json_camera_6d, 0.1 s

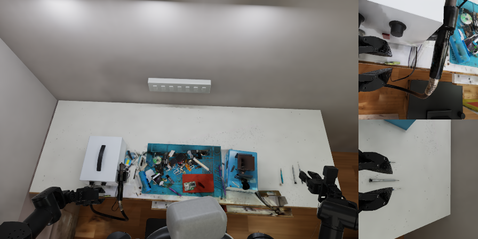R 656 275 1217, 6 -26 96, 100 4 -5, 31. L -412 413 1269, 42 26 87, 8 95 -32, 25. Camera 1353, -1 -45 -90
{"right": {"position": [0.656, 0.275, 1.217], "rotation": [0.027, -0.965, -0.260, 0.998, 0.041, -0.050], "gripper": 0.031}, "left": {"position": [-0.412, 0.413, 1.269], "rotation": [0.905, -0.202, -0.374, 0.080, 0.945, -0.317], "gripper": 0.025}}

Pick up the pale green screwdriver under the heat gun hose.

{"right": {"position": [0.656, 0.275, 1.217], "rotation": [0.027, -0.965, -0.260, 0.998, 0.041, -0.049], "gripper": 0.032}, "left": {"position": [-0.411, 0.416, 1.280], "rotation": [0.905, -0.201, -0.374, 0.080, 0.946, -0.315], "gripper": 0.023}}
